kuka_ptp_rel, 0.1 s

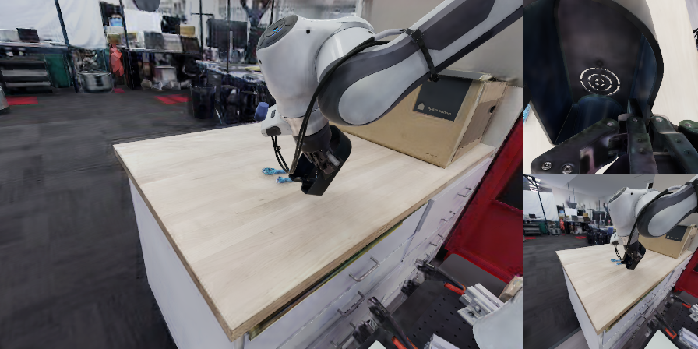R joints -24 2 52 -132 -34 110 -38, 436 102 123, 1 -57 -82, -99 9 -7, 4. Camera 108 563 397, 68 -55 -48, -59 -80 9

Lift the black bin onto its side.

PTP_REL {A1 3.07, A2 4.51, A3 0.32, A4 2.27, A5 -3.11, A6 -4.39, A7 3.45}
GRIP(0.0)
